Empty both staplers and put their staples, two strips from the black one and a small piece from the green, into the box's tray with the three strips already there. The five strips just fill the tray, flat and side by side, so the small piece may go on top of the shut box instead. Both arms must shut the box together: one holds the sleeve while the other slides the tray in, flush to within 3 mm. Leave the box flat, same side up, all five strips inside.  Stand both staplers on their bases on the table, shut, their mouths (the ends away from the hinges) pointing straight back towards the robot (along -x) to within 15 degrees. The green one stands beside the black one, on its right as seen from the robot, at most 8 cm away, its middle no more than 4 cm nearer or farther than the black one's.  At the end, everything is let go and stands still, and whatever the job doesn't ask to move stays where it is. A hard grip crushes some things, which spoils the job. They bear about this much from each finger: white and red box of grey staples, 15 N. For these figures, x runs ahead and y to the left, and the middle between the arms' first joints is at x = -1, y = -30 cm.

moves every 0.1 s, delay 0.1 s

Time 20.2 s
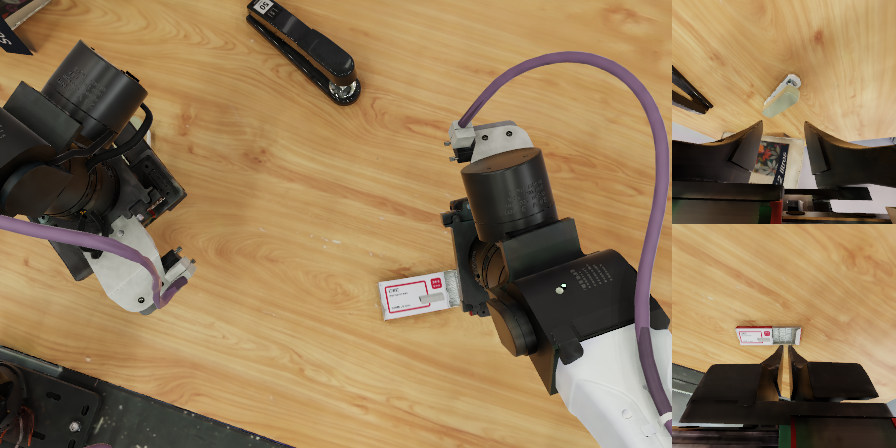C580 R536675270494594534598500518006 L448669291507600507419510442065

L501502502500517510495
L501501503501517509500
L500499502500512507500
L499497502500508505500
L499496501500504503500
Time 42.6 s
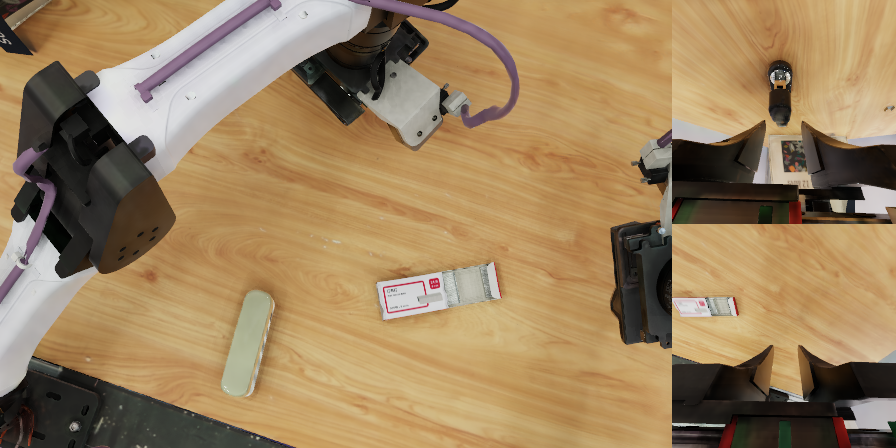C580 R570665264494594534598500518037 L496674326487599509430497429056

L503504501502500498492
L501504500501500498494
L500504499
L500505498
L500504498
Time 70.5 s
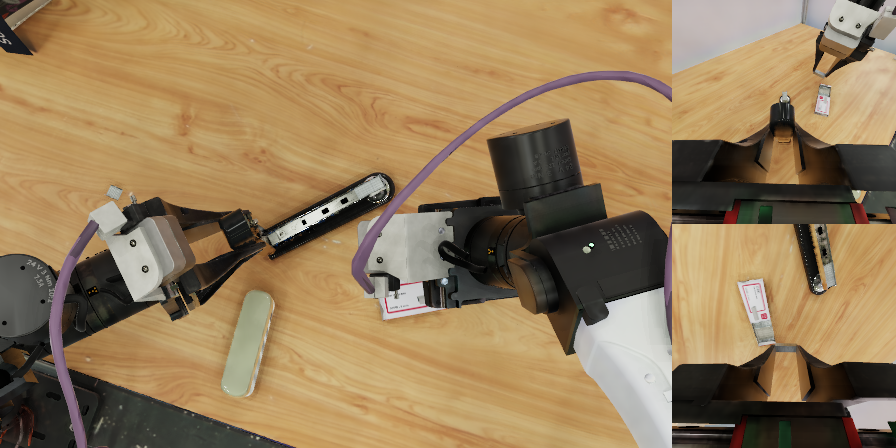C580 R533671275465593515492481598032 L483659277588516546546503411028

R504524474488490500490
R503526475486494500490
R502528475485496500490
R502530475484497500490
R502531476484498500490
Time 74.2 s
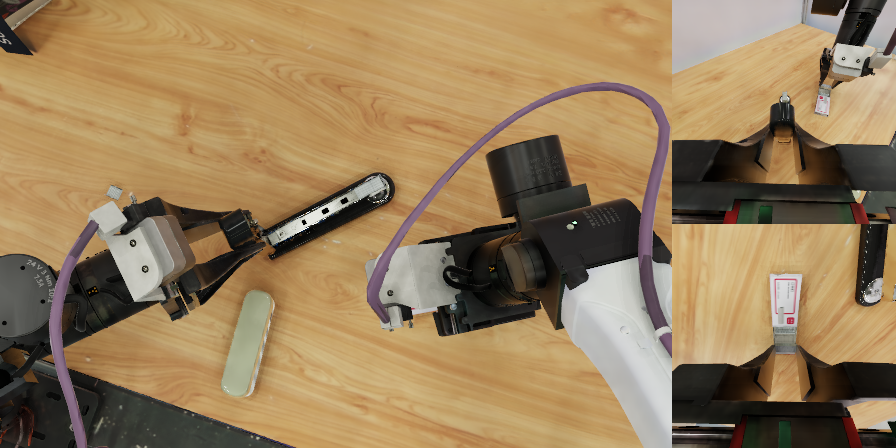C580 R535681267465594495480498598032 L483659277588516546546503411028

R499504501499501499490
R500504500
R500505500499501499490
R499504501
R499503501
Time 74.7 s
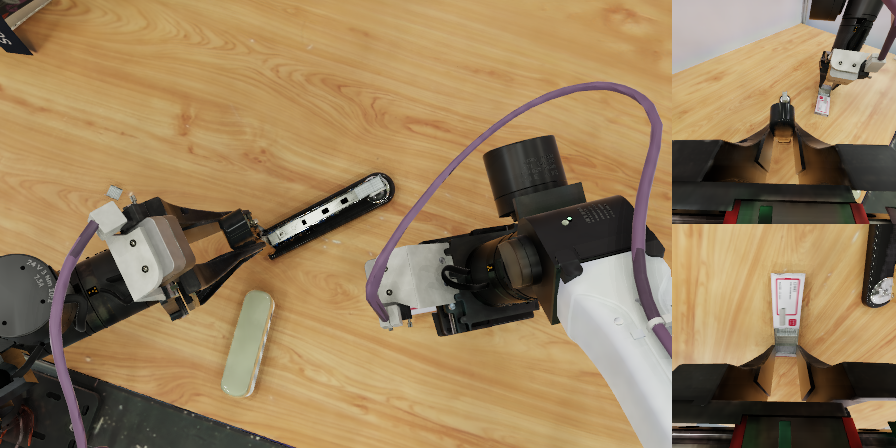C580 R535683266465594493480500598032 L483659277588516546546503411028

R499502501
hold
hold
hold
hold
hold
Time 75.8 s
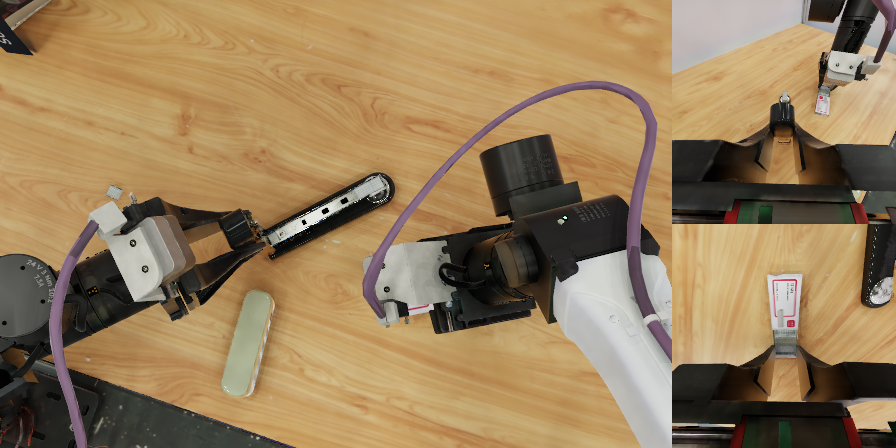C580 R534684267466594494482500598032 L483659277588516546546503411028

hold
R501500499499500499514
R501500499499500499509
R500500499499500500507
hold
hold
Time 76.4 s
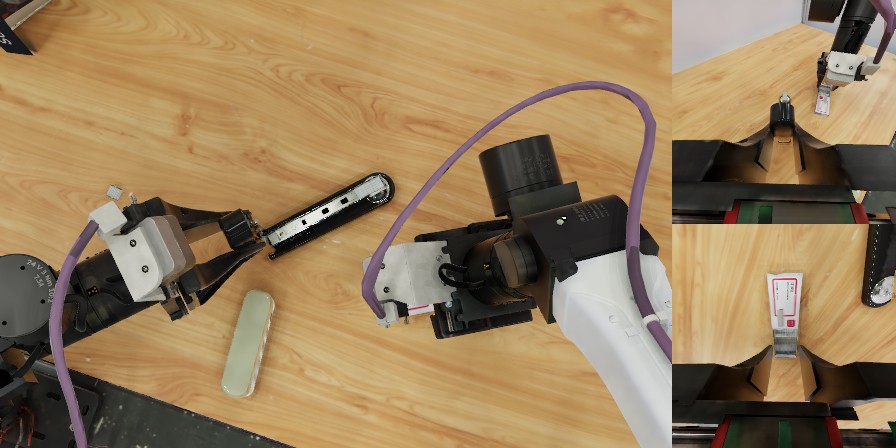C580 R535684267466594494481499598040 L483659277588516546546503411028

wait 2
R500485500
R499470500
R494465504500506500500
R490467506501511500500
R485475507501518500500
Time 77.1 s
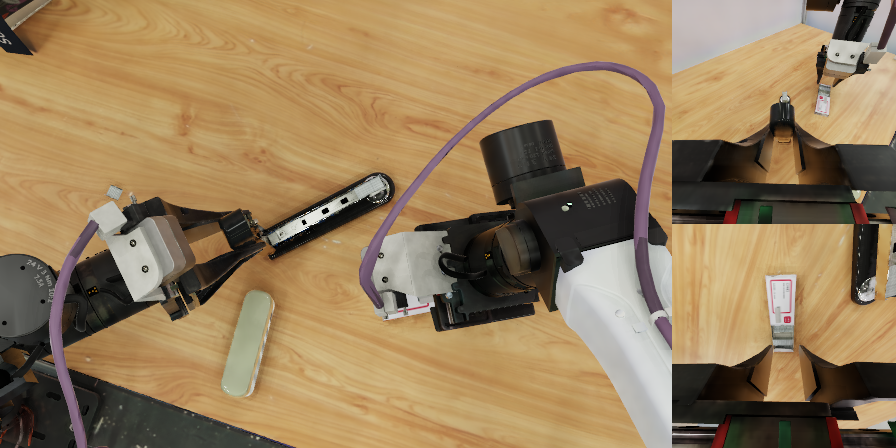C580 R534679268466594493483501599040 L483659277588516546546503411028

R483480510502523500500
R481483515503527500500
R480484521504530500500
R478486525505531501500
R477488528506531501500
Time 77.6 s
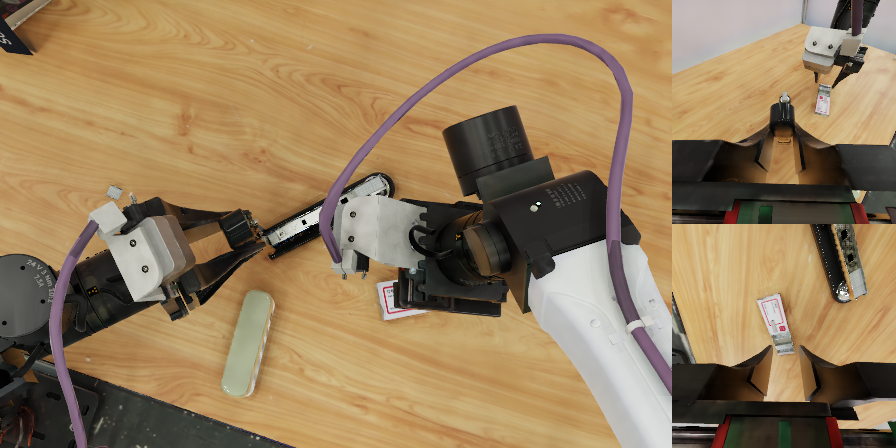C580 R527674270467594499509504600040 L483659277588516546546503411028

R477492527505531501500
R478494527504531500500
R478493528505532500500
R477492529506532500500
R477491529506532501500
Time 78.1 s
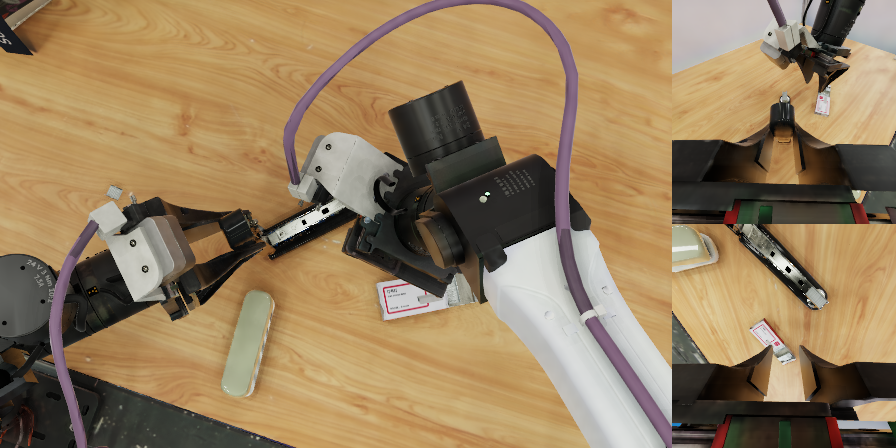C580 R519672276471595511541502591040 L483659277588516546546503411028

R477491529506532501500
R478491530506532501500
R479491529506531501500
R485492523506524501500
R487493520506522500500
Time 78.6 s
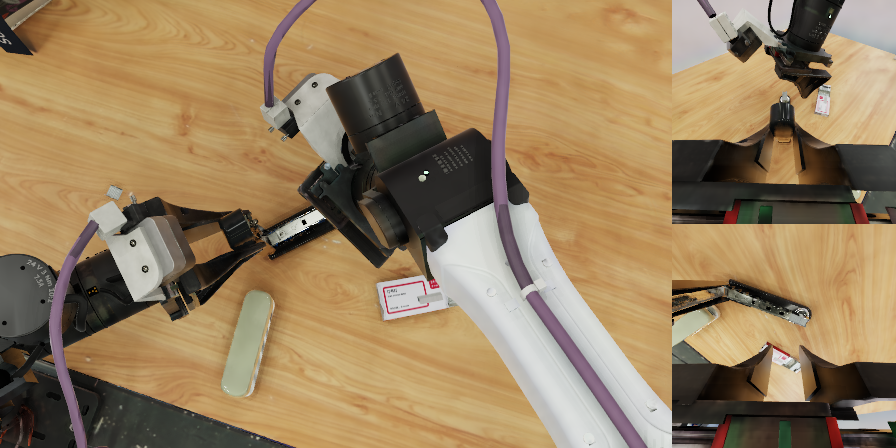C580 R511671284477595521569501572040 L483659277588516546546503411028

R490493518505521500500
R489493520506520500500
R492494516505515500500
R495496512504512500500
R496498512504510499500
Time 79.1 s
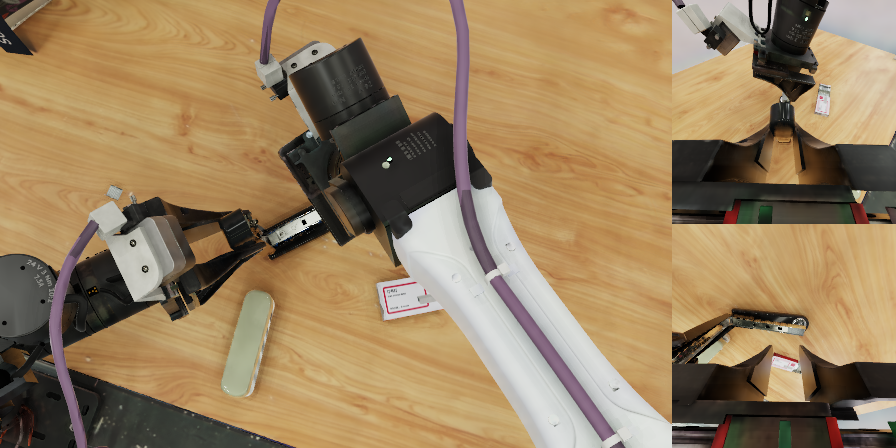C580 R507670288483595527583499556040 L483659277588516546546503411028

R495499513504509499500
R493500513504509499500
R493500513504509500500
R496498511504507500500
R498496510505505500500
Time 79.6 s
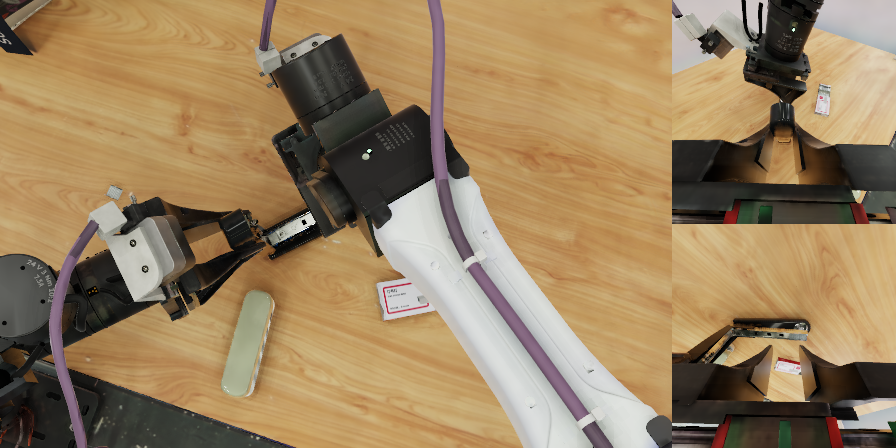C580 R505672289486595528587499548040 L483659277588516546546503411028

R499495510505503500500
R499494510505502500500
R499494509505501500500
R499494509505501500500
R499494509505501500500
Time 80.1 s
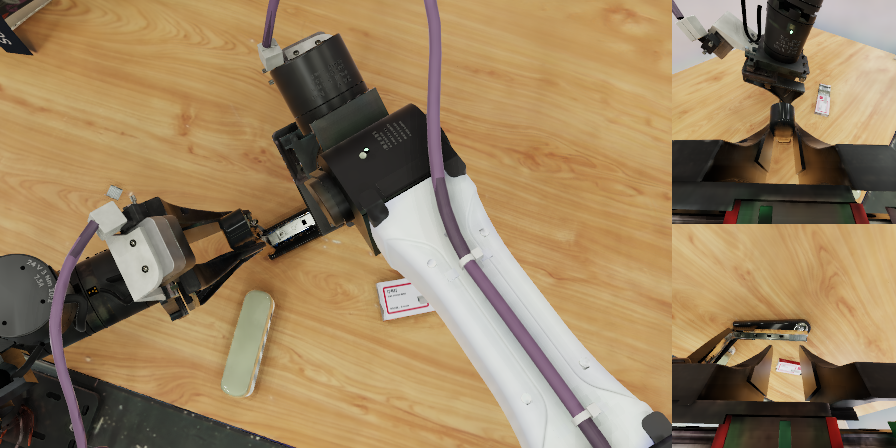C580 R505672290487595529589498546040 L483659277588516546546503411028

R498495508504501501500
R497495507504500501500
R497496505
R498497503
R499498501
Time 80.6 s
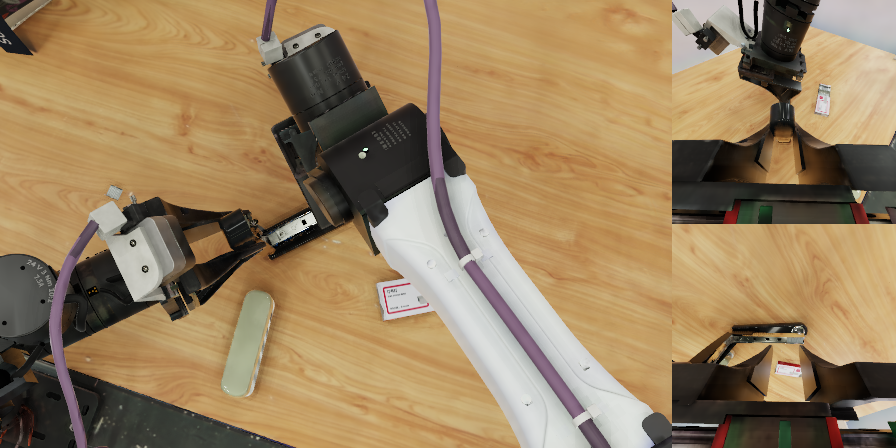C580 R505672291488594532589496545040 L483659277588516546546503411028

R500498500
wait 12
R502504500
R503508500
R503511500
R504514500
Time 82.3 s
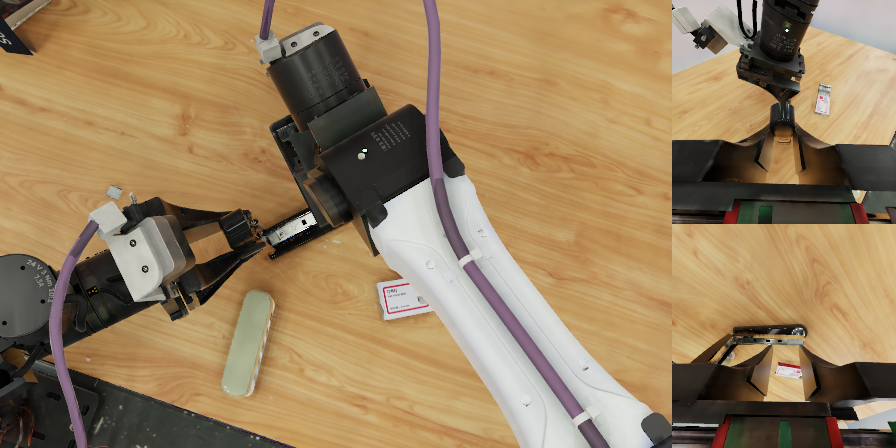C580 R504672292487594533589496545040 L483659277588516546546503411028

R503514501
R502512501
R502512501
R503514500
R503514500
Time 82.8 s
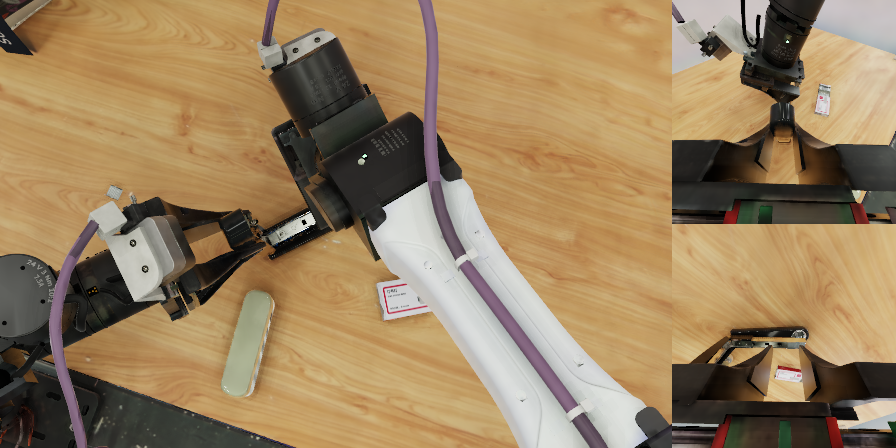C580 R504674292487593533589496545040 L483659277588516546546503411028

R503513499
R503510500
R503509500
R503509499
R504509499
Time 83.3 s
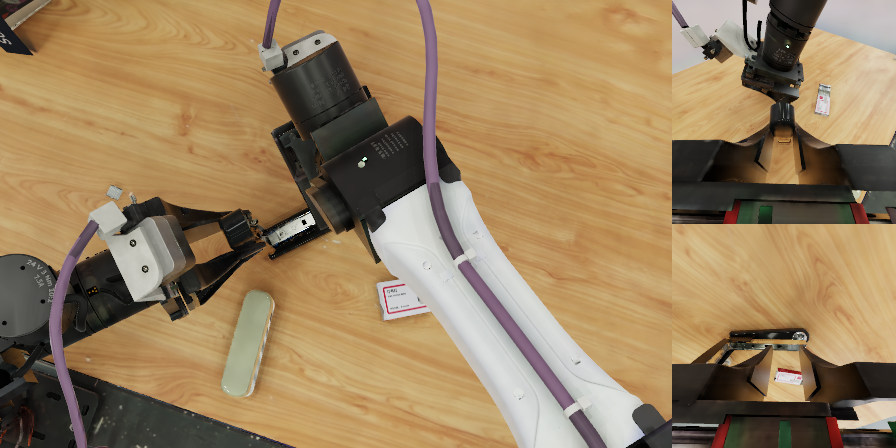C580 R504676292486593534589496545040 L483659277588516546546503411028

R504509499
R503508499
R501506499
R500505499
R500505499
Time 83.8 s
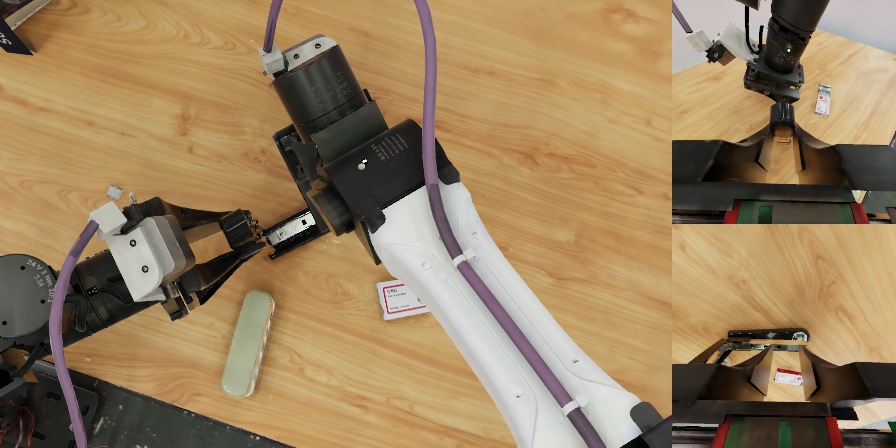C580 R504677292487593534589496546040 L483659277588516546546503411028

R500504499
R500504499
R500503499
R500503499
R500503500
R501502500
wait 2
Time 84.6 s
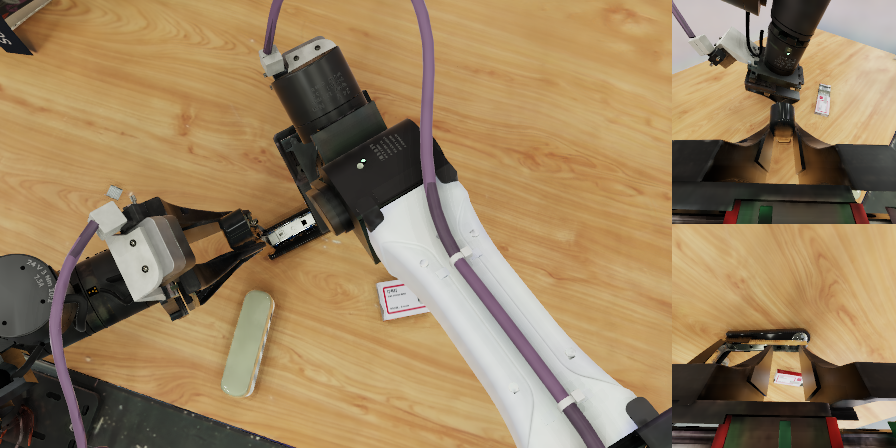C580 R505678292487594533589496546040 L483659277588516546546503411028

hold
hold
R500500500499500500467
R501500500499500500467
R500500500499500500477
hold
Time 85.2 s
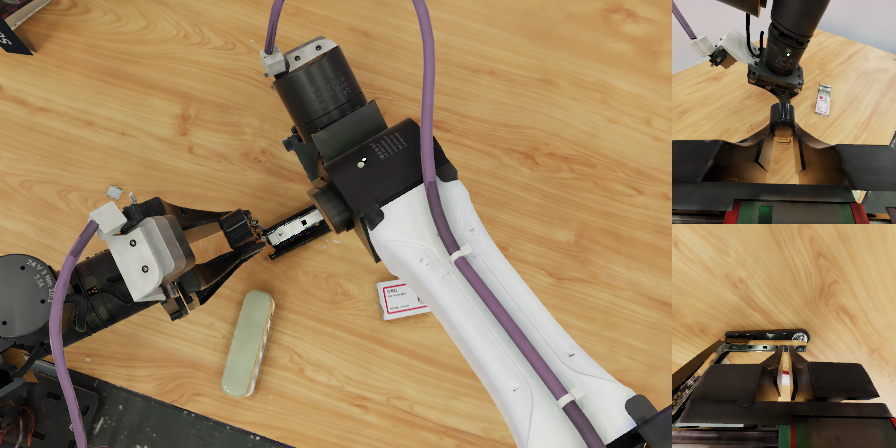C580 R505678292487594533589496546006 L483659277588516546546503411028

R499498500
R499498500
R499498499
R499495500
R499492500
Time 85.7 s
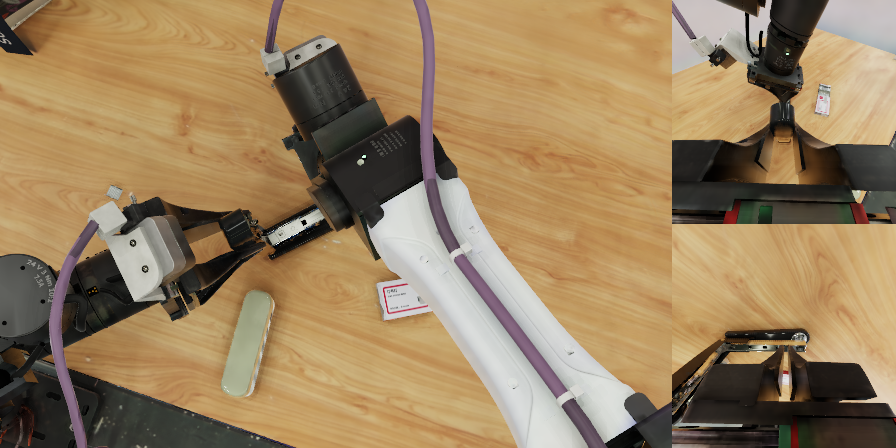C580 R505678292487594532589496546005 L483659277588516546546503411028

R499489500
R500488500
R500490500
R500493500
R500494501
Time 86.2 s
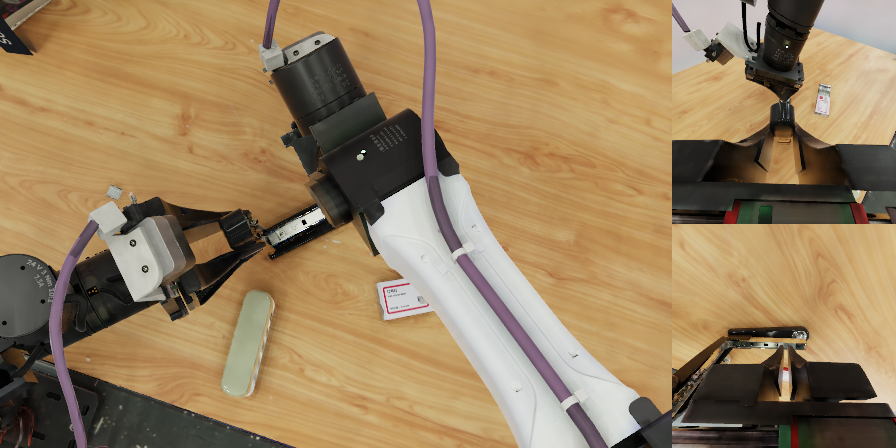C580 R505676292487594531589497546005 L483659277588516546546503411028

R500495501
R499494502
R499494502
R499494502
R499495502
R499495502
R499495502
R500496501
R500497501
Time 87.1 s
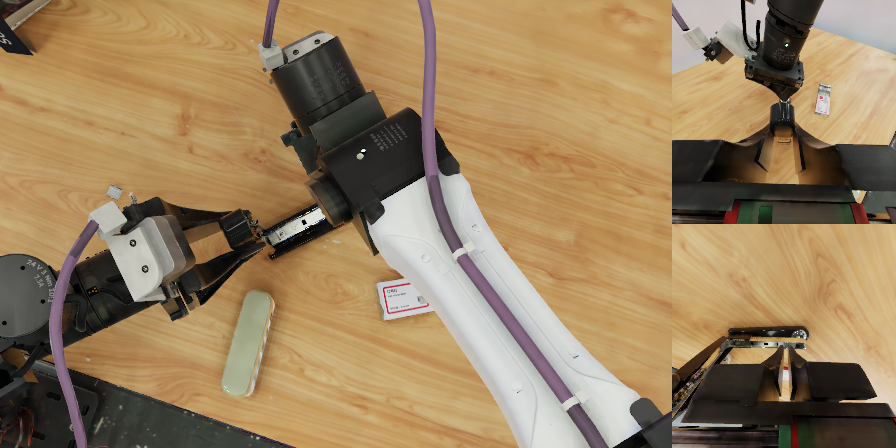C580 R505675292487594531589497546005 L483659277588516546546503411028

R500497500
R500497500
R500497500
R500497500
R500497500
R500498500
R500498500
R500498500
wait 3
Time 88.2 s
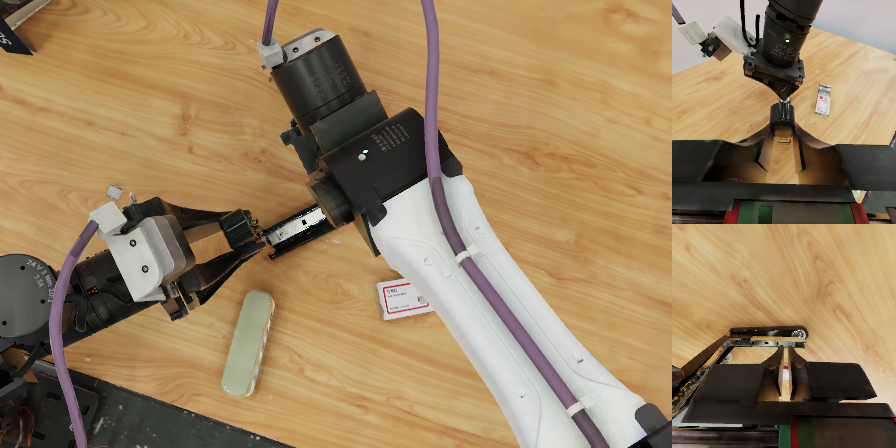C580 R505674292487594532589497546005 L483659277588516546546503411028

hold
hold
R500502500500500500532
R500502500500500500532
R500502500500500500523
hold
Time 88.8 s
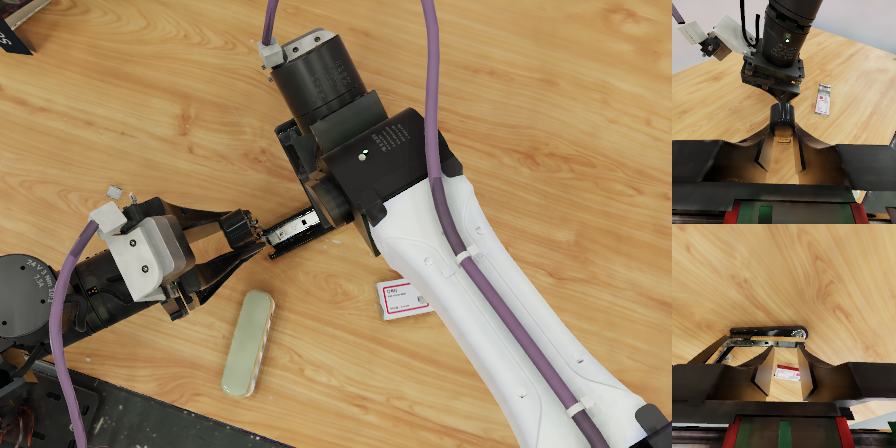C580 R505674292487594532589497546036 L483659277588516546546503411028

hold
hold
hold
R501501500
R503501501
R503504501
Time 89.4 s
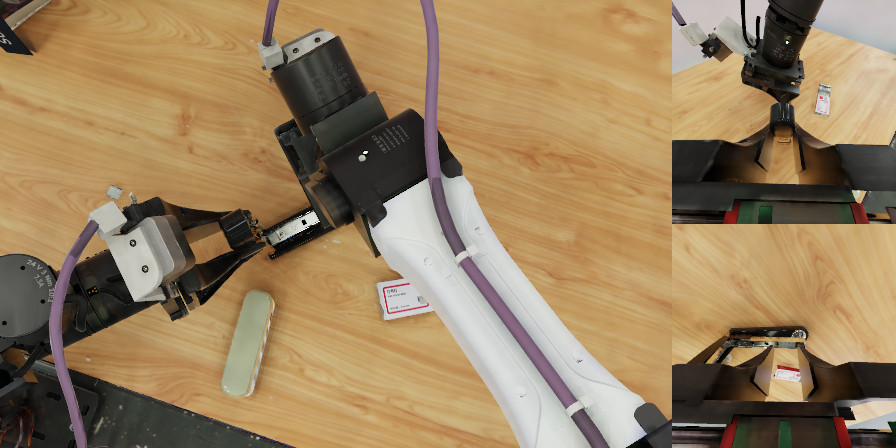C580 R505675292487594532589497546036 L483659277588516546546503411028

R502506501
R501507501
R500508501
R500509501
R499509501
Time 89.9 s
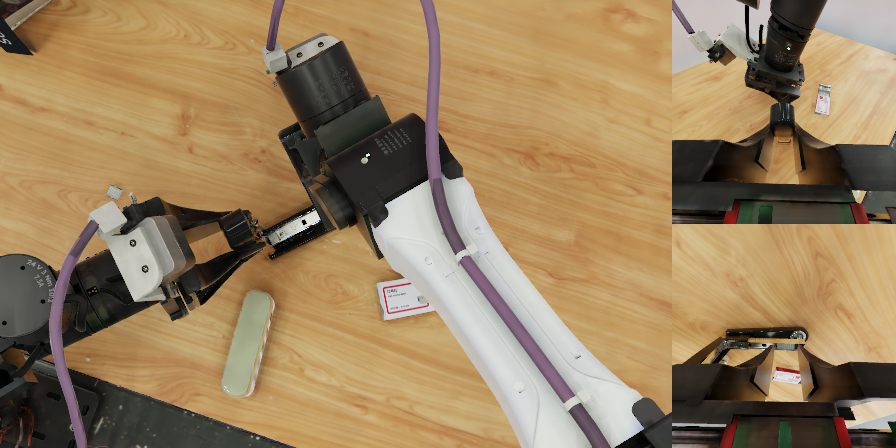C580 R505677292487594532589497546036 L483659277588516546546503411028

R500507501
R500505500
R500504500
R500504500
R500504500
R500504500
R500504500
R500503500
R500503500
R500503500
R500503500
R500503500
R500503500
R500503500
R500503500
R500502500
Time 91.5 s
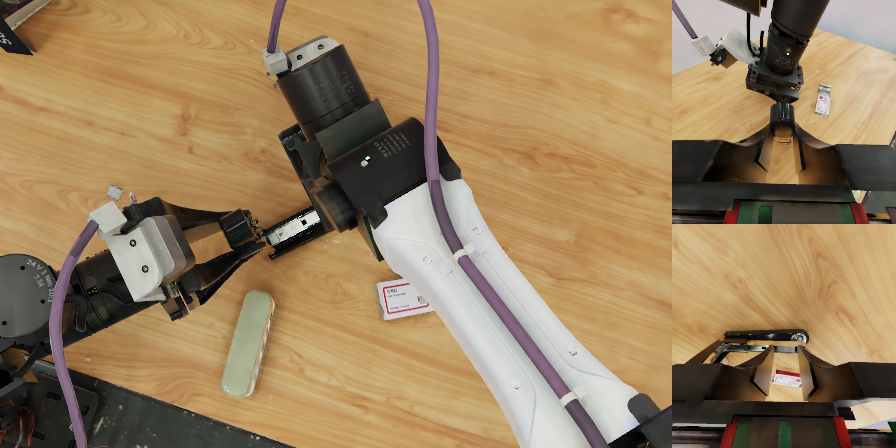C580 R505678292487594533589497546036 L483659277588516546546503411028

hold
hold
hold
R500500500500499500481
R500500500500500500481
R500500500500500500486
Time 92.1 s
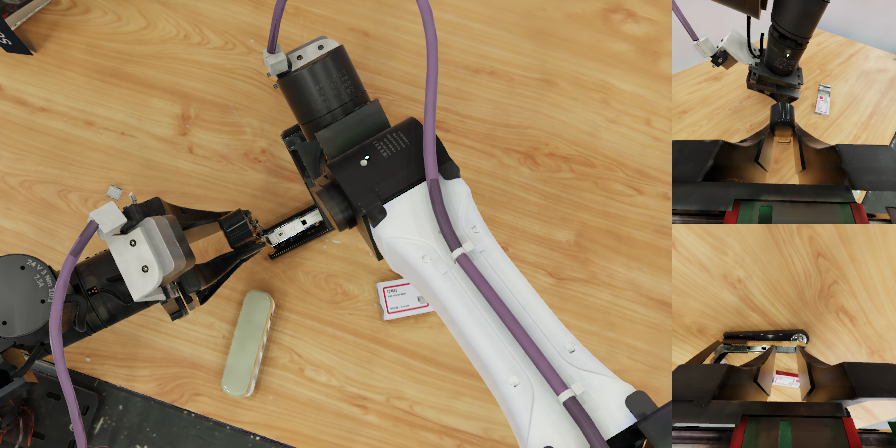C580 R505679292487594532589496546029 L483659277588516546546503411028

R500500500500500500491
R500500500500500500491
R500500500500500500491
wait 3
R499500499
R498500498500499500490
R499495498
R499490499
R500485499
R500480499
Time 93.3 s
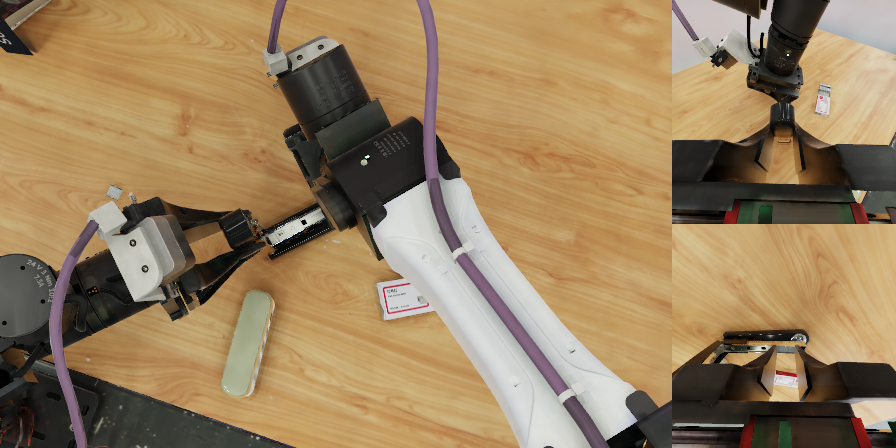C580 R505678292487594532589496546027 L483659277588516546546503411028

R500483498
R500486498
R500489498
R499489499
R499489499
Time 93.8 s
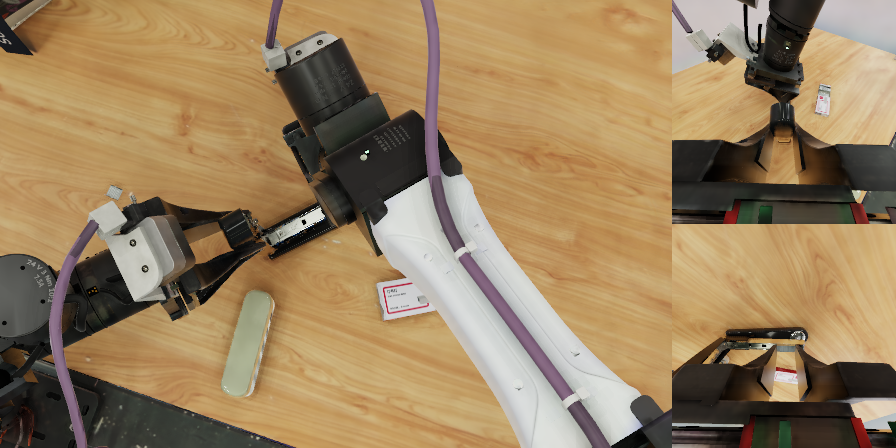C580 R505676292487594532589496546027 L483659277588516546546503411028

R499489499
R499490499
R500492499
R499493500
R500493500
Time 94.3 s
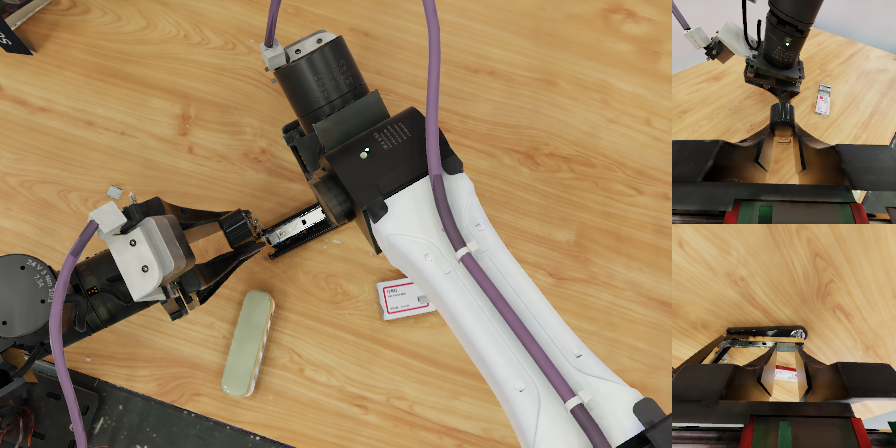C580 R505675292488594531588496547027 L483659277588516546546503411028

R499494500
R500494500
R500494501
R500496501
hold
hold
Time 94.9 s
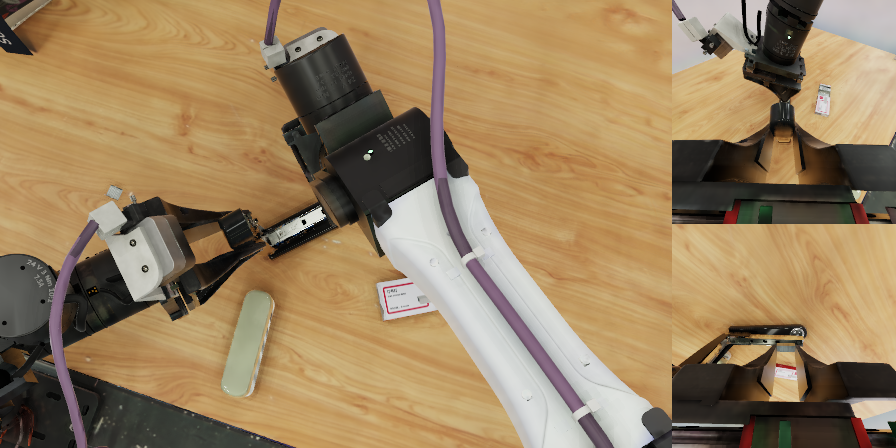C580 R505674292487594532588496547027 L483659277588516546546503411028

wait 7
R503491499500499500490
R506480497500497501490
R510480493502490503490
R512481491504483505490
R516489488505477507490
R517501487504474507490
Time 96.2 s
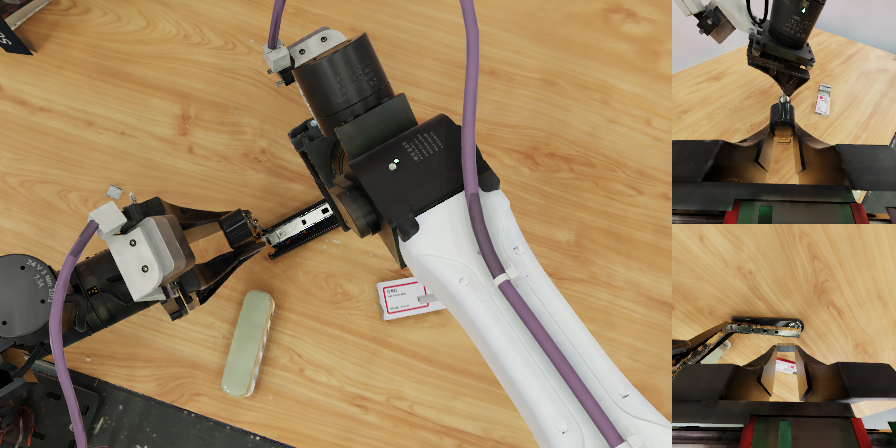C580 R508668289481593533584498554027 L483659277588516546546503411028

R515508488504472508490
R513510489505471508490
R511508488506470509490
R510505489507469510490
R509503488508469510490
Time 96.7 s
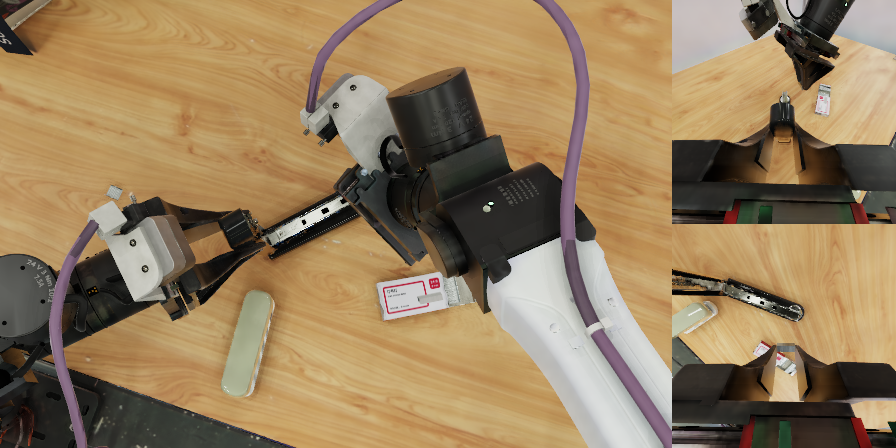C580 R516669283465590527564502577027 L483659277588516546546503411028

R510504488507469511490
R510506485506468510490
R510506484506468511490
R510507482505468510490
R510508478504468510490
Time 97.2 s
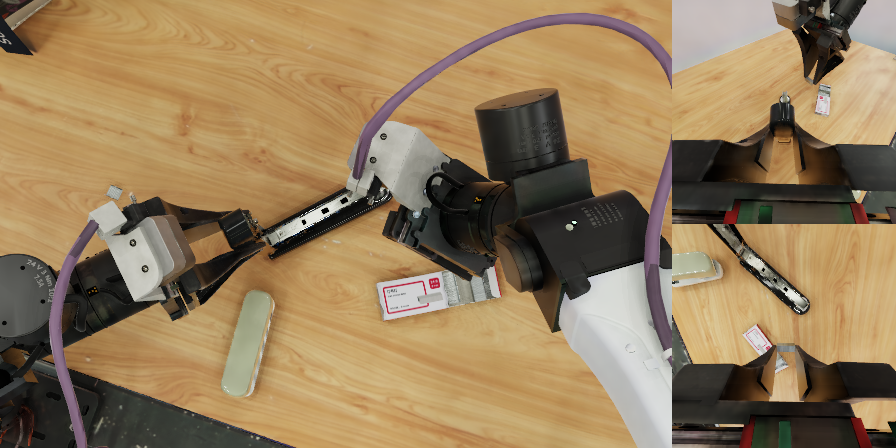C580 R523669280448583521536499593027 L483659277588516546546503411028

R511508475503468510490
R511509472502468510490
R510509471501468511490
R508510470500468511490
R505515470496473510490
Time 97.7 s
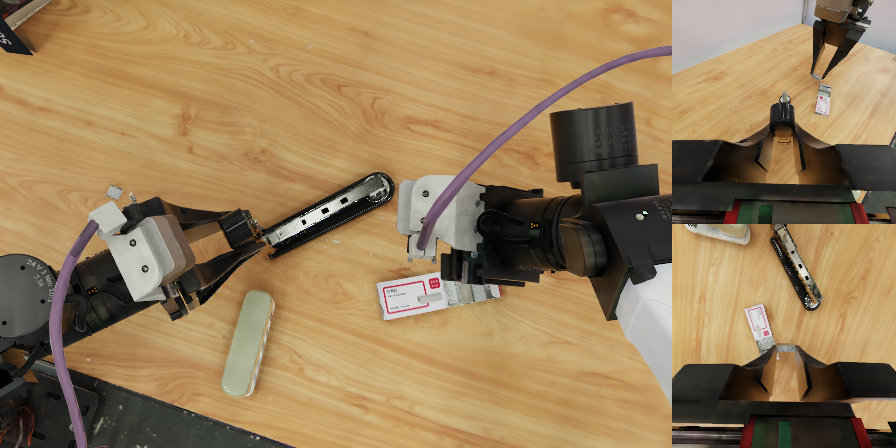C580 R530670276437577509503490599027 L483659277588516546546503411028

R503518473493480508490
R501517477491486507490
R498514483491491506490
R497513486491495505490
R496513488490497505490
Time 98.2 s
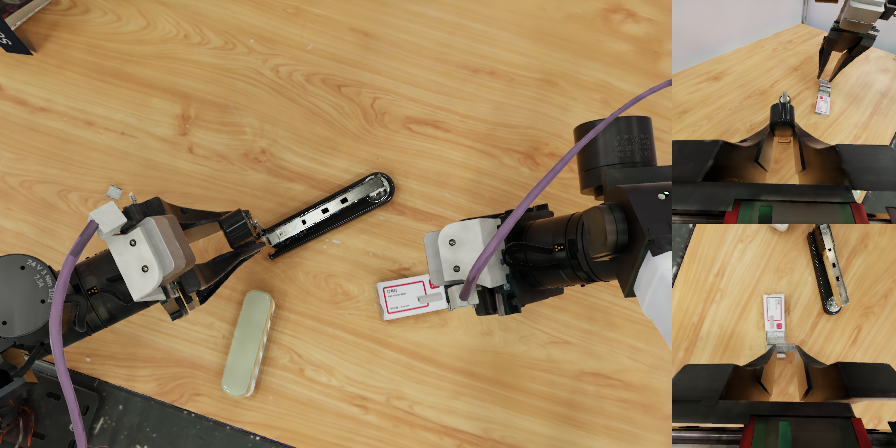C580 R533674270434575495482490598027 L483659277588516546546503411028

R496513488489499504490
R496514488488500504490
R496512489489501504490
R496509489490501504490
R496506490491501504490
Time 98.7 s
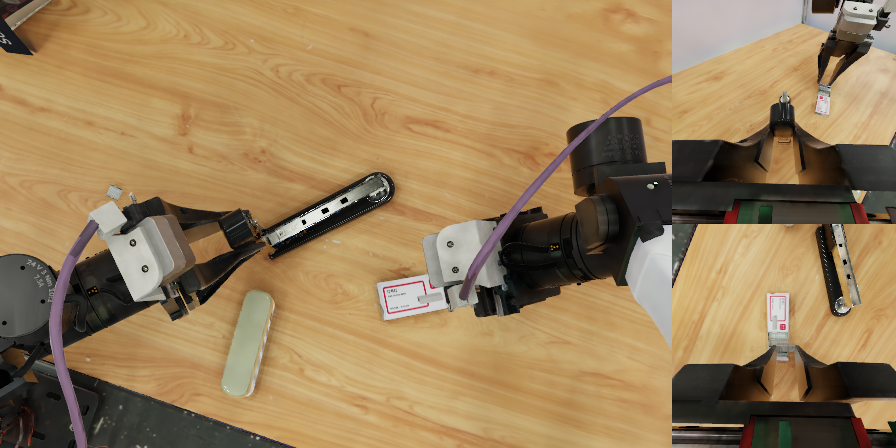C580 R533677269434574491480494598027 L483659277588516546546503411028

R496506490492501504490
R496506490492501504490
R496506490492501504490
R497505491492501503490
R498504493494500502490
R499501496497500501490
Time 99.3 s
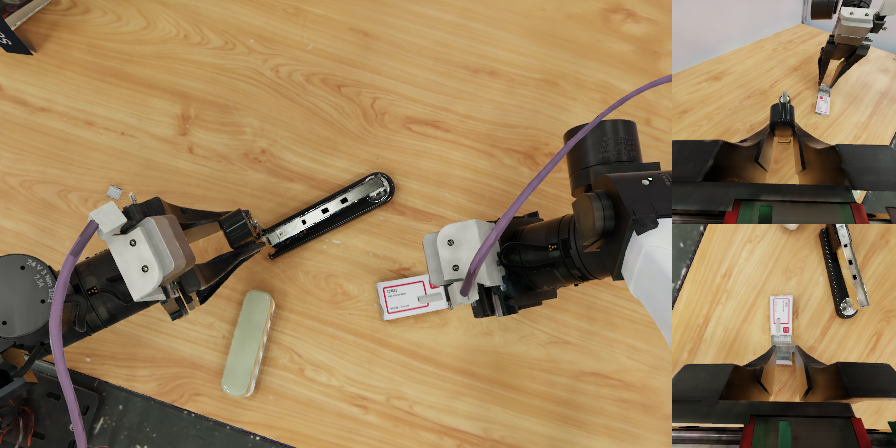C580 R532679268432572488481499598027 L483659277588516546546503411028

R499498499
R500498501
R500498502
R500499502
R500499502
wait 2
R500501501500500500490
R500503500
R500505500498500500490
R500507500
R500508499497500500490
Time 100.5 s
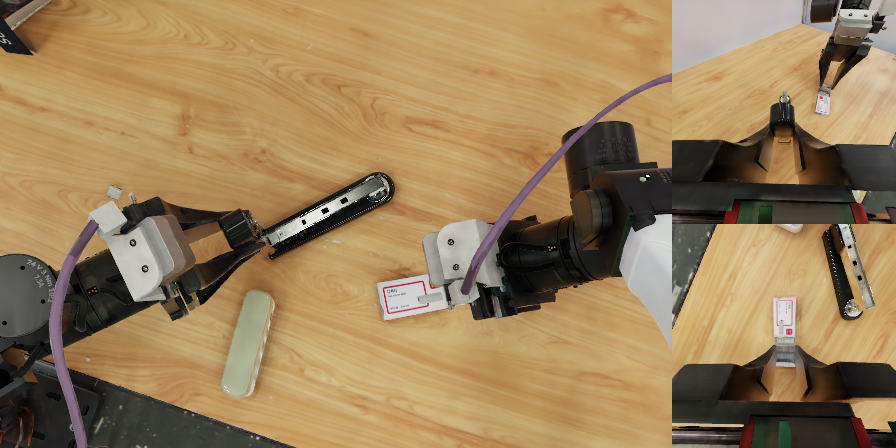C580 R532679267431571486481501598027 L483659277588516546546503411028

R500509498497500499490
R500509498497500499490
R500508498497500500490
R500509498497500500490
R500509498497500499490
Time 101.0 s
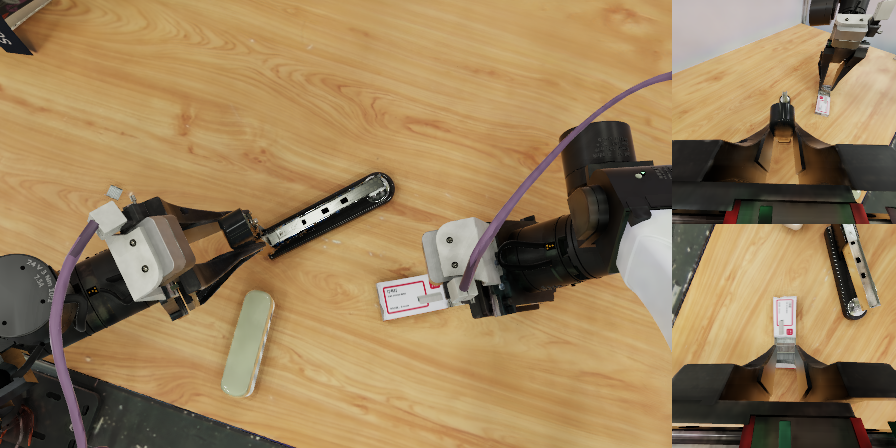C580 R532680267431571485481503598027 L483659277588516546546503411028

R500507498
R500506499
R500506499
R500506499
R500506499
R501505499
R501503500
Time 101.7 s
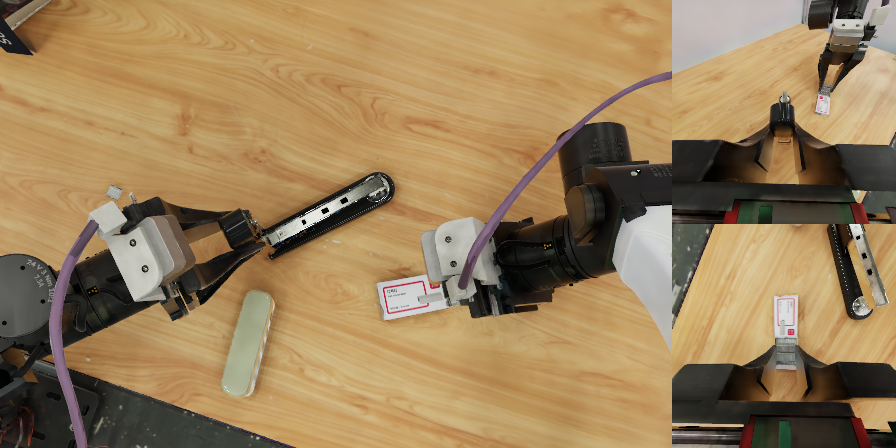C580 R532682266431570483481505598027 L483659277588516546546503411028

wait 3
R503501501
R506501501
R508501501
R509501502
R508500501
R505500500
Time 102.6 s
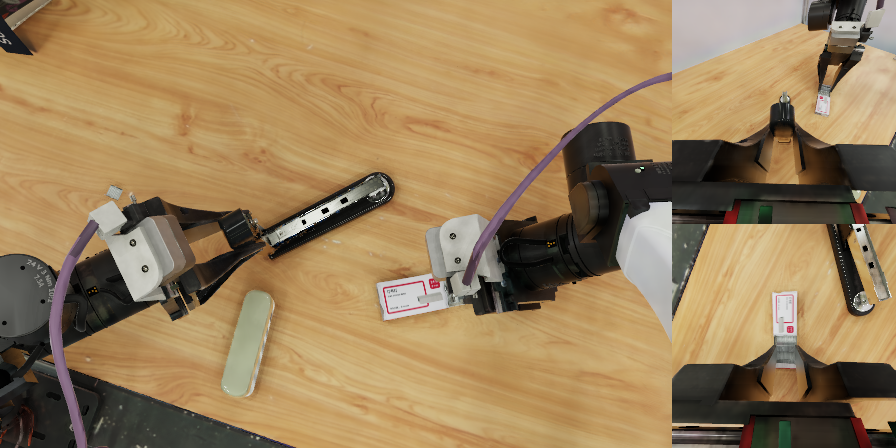C580 R533682267431570484482505598027 L483659277588516546546503411028

R504500497
R503500497
R503500497
R503500497
R503500497
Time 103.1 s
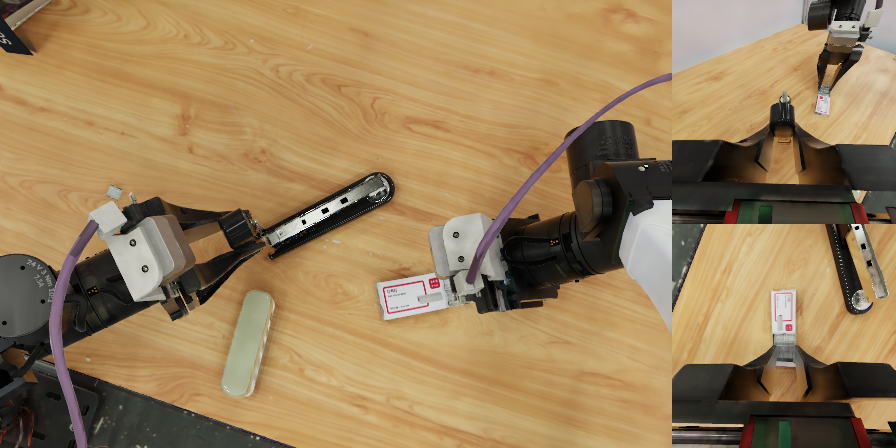C580 R533682267431570484482504598027 L483659277587516546546503411028

R503500497
R502500498
hold
hold
hold
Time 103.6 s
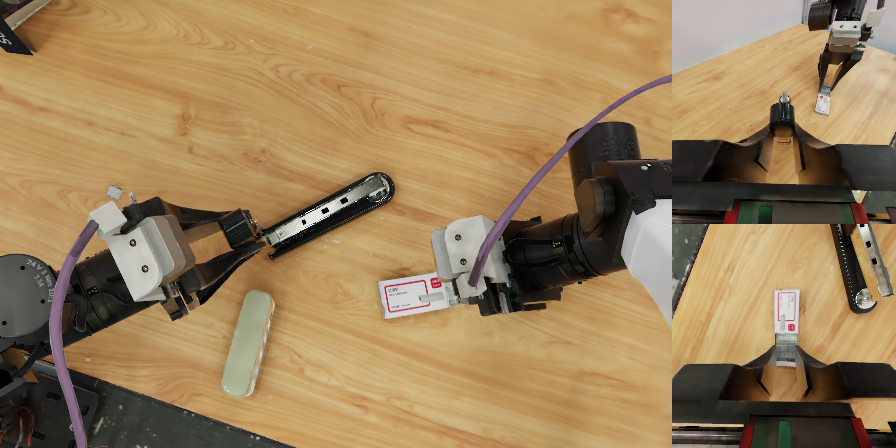C580 R534682267431571483481505598027 L483659277587516546546503411028

hold
hold
R500499501500500501514
R500500501500500501509
R500500500500500500507
hold
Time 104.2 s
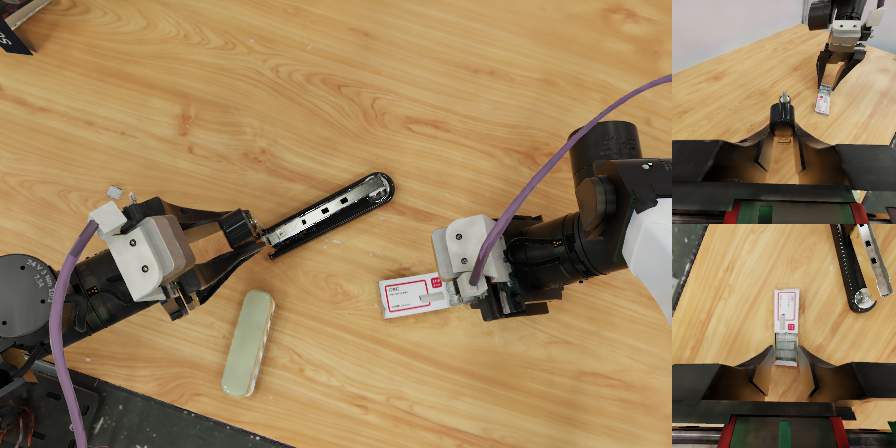C580 R534682267431571483481505598037 L483659277587516546546503411028

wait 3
R499491499
R499481499
R501475500499502500500 L506499502496501507490
R504471501 L513497505492501514490
R507475501500510498500 L518495508489501520490
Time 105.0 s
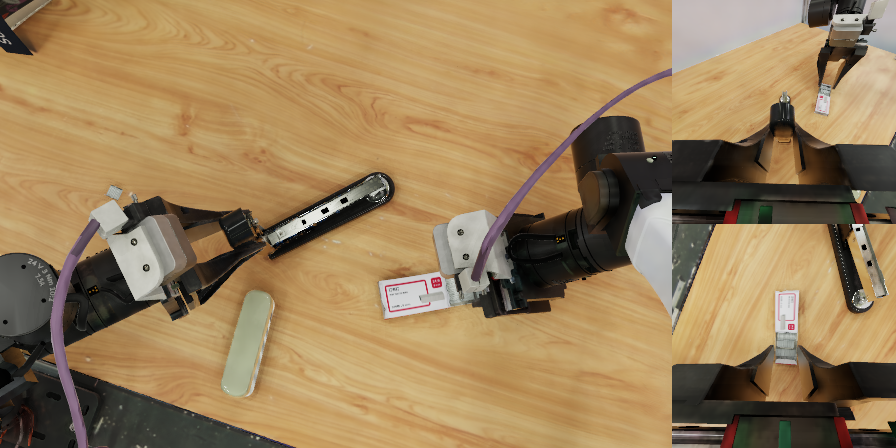C580 R534680267431570482481507598036 L484659278587519545546502411028

R509479502499517496500 L520495508488501523490
R512485503499524494493 L519495507489501523490
R513492503498527492493 L518495507489501523490
R515498505497528492492 L517496506489501523490
R516500508498529492500 L519495507490502522490
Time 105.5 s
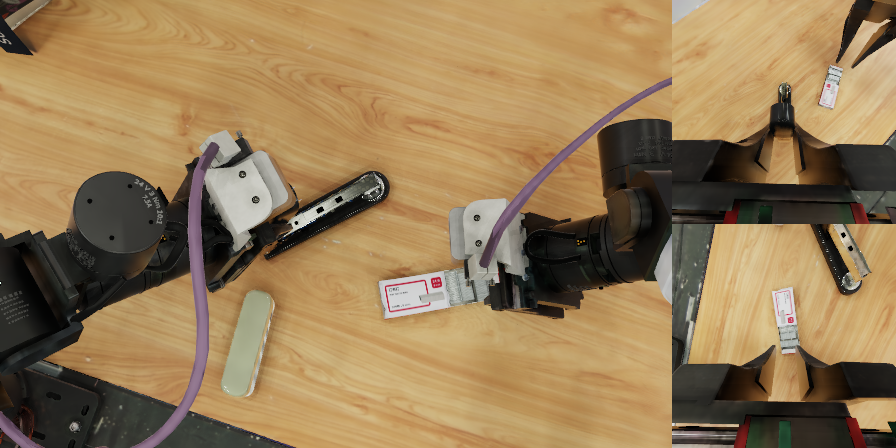C580 R537674266433574493500510599029 L490661282574554540546501411028

R517500510498530492495 L520494506490502520490
R518499510499530492500 L521493506491502519490
R518498512499530492495 L523493506491502517490
R518498512500530491500 L526492507491503516490
R518499511500530491494 L529491508492503514490
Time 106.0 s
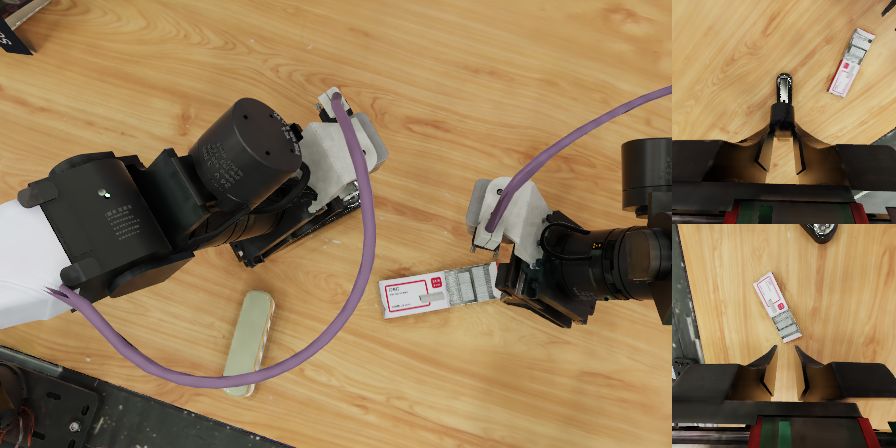C580 R543675267440580508532515593022 L492667284547584526546502411028

R518499511500530491500 L531489510493502512490
R518498512500531492495 L532488510495502509490
R518497512501531492500 L532487510496502506490
R518498512501531492495 L531489509497502504490
R518498512501530491500 L530491508498502503490
